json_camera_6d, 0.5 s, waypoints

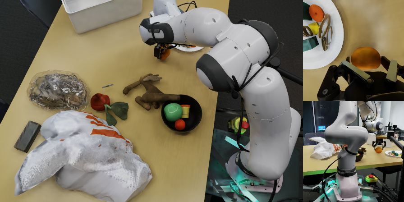R 55 -238 1292, 1 46 89, -41 81 -41, 83. Camera 1074, -1 -46 -89
{"arm": {"position": [0.055, -0.238, 1.292], "rotation": [0.911, 0.361, -0.200, -0.412, 0.811, -0.415], "gripper": 0.083}}

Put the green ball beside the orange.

{"arm": {"position": [0.058, -0.248, 1.213], "rotation": [0.918, 0.347, -0.195, -0.397, 0.817, -0.418], "gripper": 0.083}}
